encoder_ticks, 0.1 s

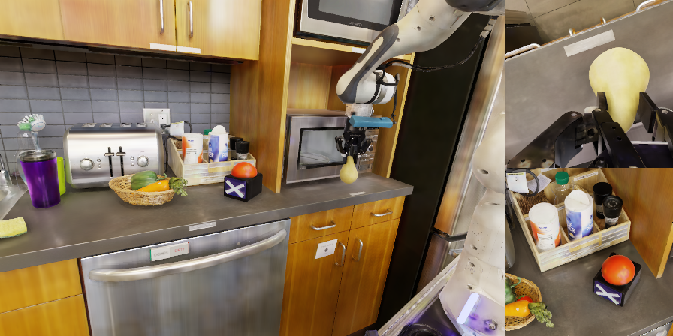R joints -7 6 -21 -125 3 132 3, 491 -256 117, 2 -1 -100, 54 84 0, 35. Camera -50 658 367, 74 -60 -29, -62 -79 5
1965,2122,1814,628,2086,3550,2077,35

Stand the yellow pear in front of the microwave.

1953,2151,1813,638,2099,3574,2034,0
